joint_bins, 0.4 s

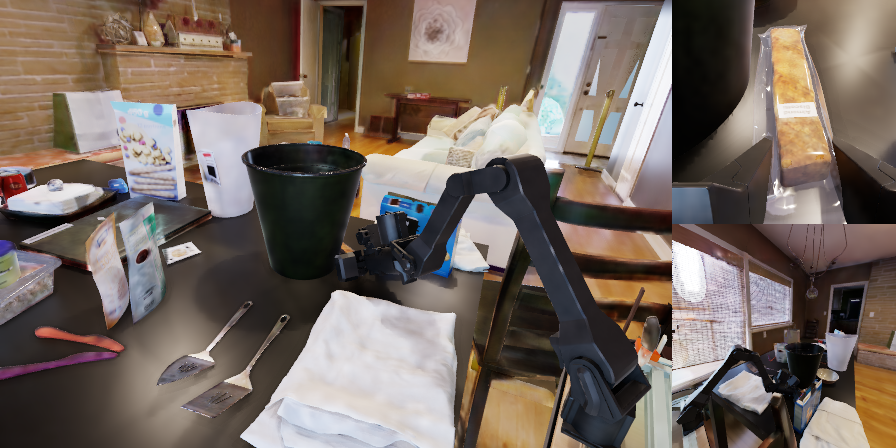R joints -20 132 62 42 4 3, 512 -200 12, 80 -37 -46, -42 -91 0, 24. Camera 79 498 476, 54 -74 -41, -80 -60 4

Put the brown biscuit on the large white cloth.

128 119 121 122 132 130 50
